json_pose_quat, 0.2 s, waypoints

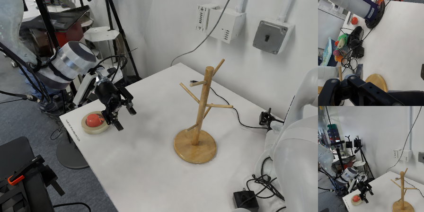R 500 16 139, 2 -92 -38, -46 33 -82, 87. Camera 297 -410 631, 46 58 -67, 78 -62 0
{"arm": {"position": [0.500, 0.016, 0.139], "rotation": [0.125, 0.201, -0.806, 0.542], "gripper": 0.087}}

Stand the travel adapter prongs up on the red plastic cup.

{"arm": {"position": [0.502, -0.065, 0.140], "rotation": [-0.021, 0.049, -0.859, 0.509]}}
